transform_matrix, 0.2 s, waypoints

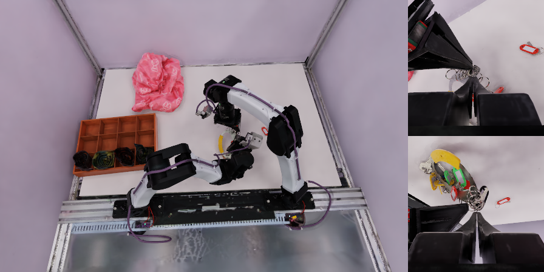R 288 -109 116, -6 -13 -99, 94 -34 -1, 4. L 259 -114 100, 96 -26 -12, -28 -89 -36, 2. Camera -177 47 947, 47 -2 -89, -5 -100 0
right matrix: 0.337 0.940 -0.057 0.288 0.930 -0.342 -0.134 -0.109 -0.146 -0.008 -0.989 0.116; gripper: 0.004
left matrix: 0.011 -0.283 0.959 0.259 -0.376 -0.890 -0.259 -0.114 0.927 -0.357 -0.117 0.100; gripper: 0.002

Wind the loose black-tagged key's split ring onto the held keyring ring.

right matrix: 0.339 0.939 -0.057 0.289 0.931 -0.344 -0.126 -0.107 -0.138 -0.010 -0.990 0.120; gripper: 0.000
left matrix: 0.077 -0.342 0.936 0.260 -0.210 -0.924 -0.320 -0.110 0.975 -0.172 -0.143 0.101; gripper: 0.000
